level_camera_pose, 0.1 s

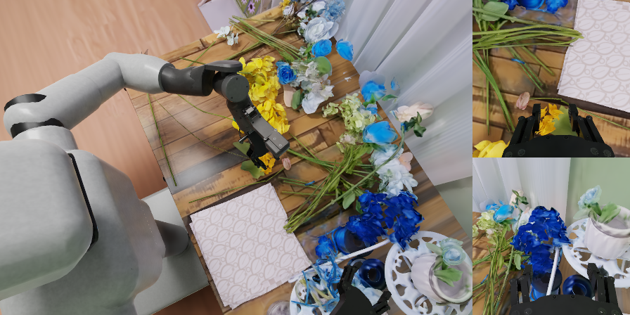R 290 691 -81, 72 29 63, 66 -3 -75, 72. L 94 810 216, 41 78 -48, -79 5 -61, 38. Camera 964, 0 96 27, 100 0 0
R572673230572529563566497425072 L523703304541578452421505439038

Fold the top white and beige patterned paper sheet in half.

L528712292532580449413503450030
